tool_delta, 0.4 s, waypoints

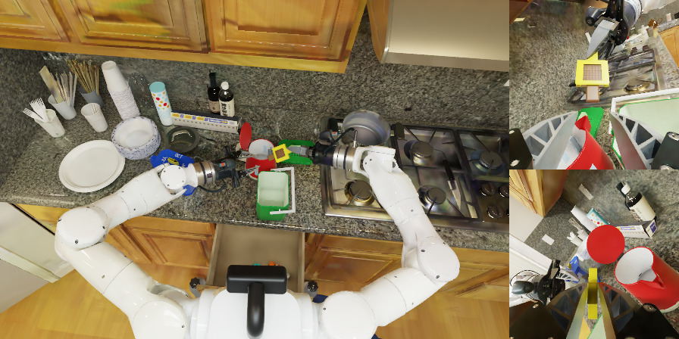R 134 860 658, -88 28 40, 46 72 52, 9. L 14 900 630, 90 18 39, 29 42 -86, 34. Camera 1113, 1 83 55, 100 -1 0

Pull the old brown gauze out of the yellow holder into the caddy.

R501502500500500500491 L503498558502501500499
